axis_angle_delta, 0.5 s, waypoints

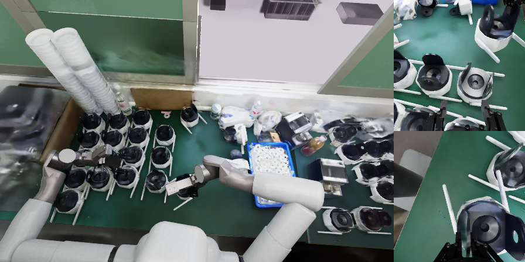R 274 -9 210, -12 29 -95, 92 39 0, 13. L 379 296 233, 14 -78 -62, -98 -18 0, 55. Camera 79 -39 1172, 48 1 -88, 6 -100 2

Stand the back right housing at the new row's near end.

right position: -6.3 6.7 -0.9; rotation: -0.01 0.00 1.00 31.6; gripper: 0.0
left position: 0.0 0.0 0.0; gripper: 5.6
